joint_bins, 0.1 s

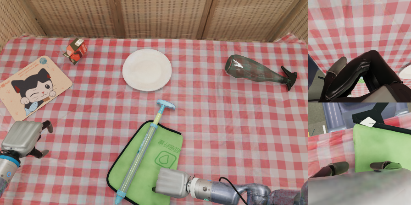R joints 62 -83 -12 -84 -109 42 1, 244 -85 24, -35 0 -94, 21 97 -8, 39, tips -6 91 118, -20 124 143, -26 79 95, -37 81 73, -56 79 71. L joints -43 -59 2 -114 40 62 27, 383 309 136, 3 -42 -91, 100 -5 5, 52, tips 16 85 125, 31 131 140, 29 79 81, 42 79 67, 57 78 57. Camera 248 -13 861, 36 -1 -93, 3 -100 3

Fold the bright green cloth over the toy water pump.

128 128 128 128 128 128 128 98 128 128 128 128 128 128 128 128 128 128 128 128 128 128 128 128 128 128 128 128 128 128 146 128 128 128 128 128 128 128 128 128 128 128 128 128 128 128
